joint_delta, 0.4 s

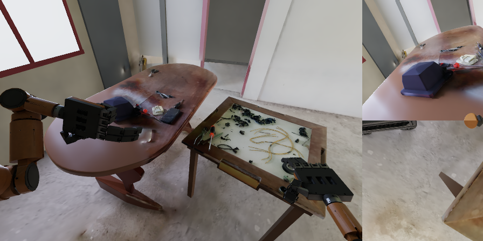R joints 67 -79 57 103 -89 -68 -88, 465 -496 91, 0 0 -100, -69 72 0, 150, tips -94 -46 167, -183 -206 116, -160 -230 112, -37 -90 42, -19 -109 35. L joints -111 -68 -134 95 -97 -118 -51, 630 314 305, 85 0 -53, 16 -95 27, 151, tips -94 46 167, -184 208 115, -160 232 110, -37 91 42, -19 109 35. Torso joints 500. Base. Camera 91 -2 740, 80 0 -60, 2 -100 1

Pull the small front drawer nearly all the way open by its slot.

Rt500500500i500500500m500500500r500500500l500500499 Lt500500500i501500501m500500500r500500500l500500500 B519498519
